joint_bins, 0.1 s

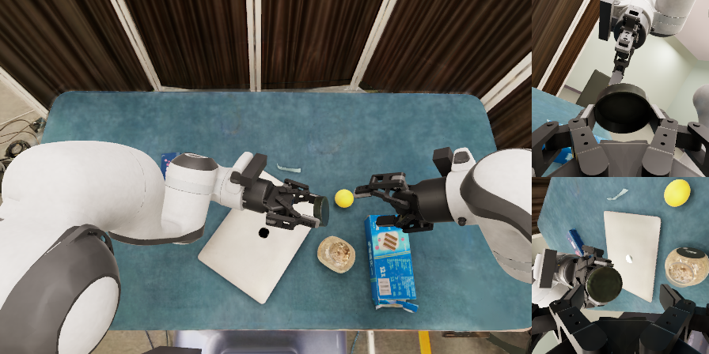R joints 31 -21 -44 -147 34 122 -50, 416 -211 262, 6 68 -73, -41 -65 -64, 85. L joints -3 30 -10 -127 -88 86 80, 415 -113 218, -25 -96 14, -81 29 50, 59. Camera 228 -14 878, 36 2 -93, 7 -100 1

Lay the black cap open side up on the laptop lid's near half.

128 133 137 131 110 135 134 254 125 119 129 125 140 143 106 56
